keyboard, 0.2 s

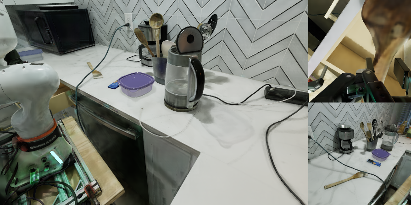R -782 388 845, 21 97 -10, 2 10 99, 32. Camera 403, -1 57 82, 100 2 0

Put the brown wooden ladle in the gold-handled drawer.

> d10 f42 w21 i2 q1 j1 x31
